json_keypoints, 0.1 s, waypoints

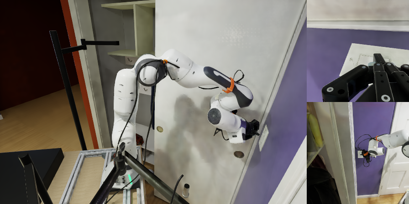R 692 -65 236, 86 14 -48, 48 5 88, 0. Camera 60 -637 747, 12 89 -44, 99 -13 0
{"arm": {"points": [588.3, -81.6, 294.0, 687.2, -65.1, 227.3, 697.0, -64.1, 245.1]}}

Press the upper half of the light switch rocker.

{"arm": {"points": [605.2, -87.9, 292.3, 705.0, -69.4, 227.4, 714.3, -68.6, 245.1]}}
